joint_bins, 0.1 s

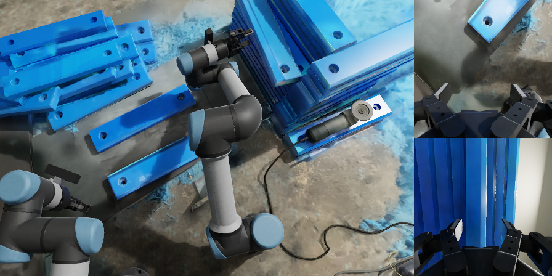R joints -191 -40 75 -209 -164 -84, 692 -513 285, 9 -100 -3, 0 -3 100, 56. L joints -204 -118 113 -84 -90 18, 318 279 306, -2 1 -100, -67 -74 1, 85. Camera 66 -71 1209, 30 -13 -94, -39 -92 0

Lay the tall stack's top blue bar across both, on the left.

128 128 128 128 128 128 169 128 128 128 128 128 128 255
